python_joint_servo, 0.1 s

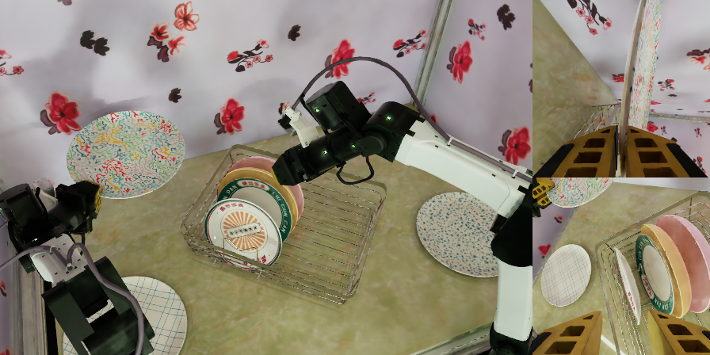R joints 35 107 113 -51 -11 17, 392 9 287, 44 55 -71, 47 -81 -34, 33. L joints 19 118 88 2 58 -62, 546 354 209, 74 -62 -26, 15 -22 96, 4. Camera -196 262 964, 64 -24 -73, -35 -94 0
right.servo_j([0.608, 1.872, 1.968, -0.897, -0.195, 0.305])
right.gripper.move(0.033)
left.servo_j([0.332, 2.062, 1.540, 0.034, 1.007, -1.076])
left.gripper.move(0.004)

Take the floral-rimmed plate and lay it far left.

right.servo_j([0.670, 1.856, 1.926, -0.962, -0.041, 0.265])
right.gripper.move(0.032)
left.servo_j([0.394, 2.206, 1.733, -0.327, 1.105, -0.827])
left.gripper.move(0.000)
